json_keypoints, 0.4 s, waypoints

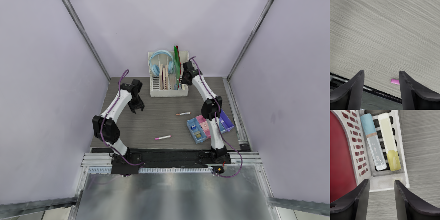R 564 -133 149, 63 0 -78, -17 -97 -14, 32. L 299 221 170, 18 12 -98, 49 -87 -1, 42. Camera -167 10 966, 50 2 -86, 0 -100 -3
{"right": {"points": [488.6, -133.4, 242.4, 568.8, -107.7, 153.1, 560.0, -158.1, 145.6]}, "left": {"points": [276.9, 206.6, 287.1, 314.3, 193.7, 169.7, 283.9, 247.4, 170.3]}}

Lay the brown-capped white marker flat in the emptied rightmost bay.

{"right": {"points": [419.2, -118.0, 284.5, 503.4, -104.5, 196.3, 489.1, -153.1, 190.0]}, "left": {"points": [276.8, 206.6, 287.1, 314.2, 194.0, 169.8, 284.2, 247.0, 170.3]}}
